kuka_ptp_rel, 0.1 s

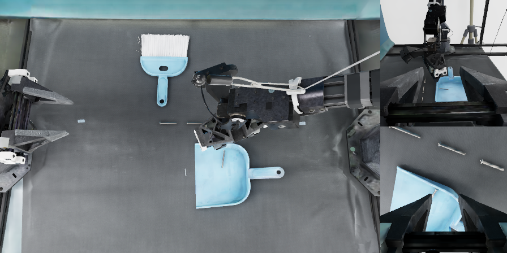R joints -4 15 19 2 57 62, 27 -90 64, 0 -1 -100, 37 -93 1, 34. L joints 1 -63 75 6 -12 -7, -1 206 287, 0 -100 2, -100 0 1, 48. Camera -171 -11 815, 28 1 -96, 1 -100 -1

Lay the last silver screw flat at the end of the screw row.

R: PTP_REL {A1 1.05, A2 1.23, A3 -1.52, A4 -0.03, A5 0.33, A6 6.97}
R: GRIP(33.8)
L: GRIP(48.3)
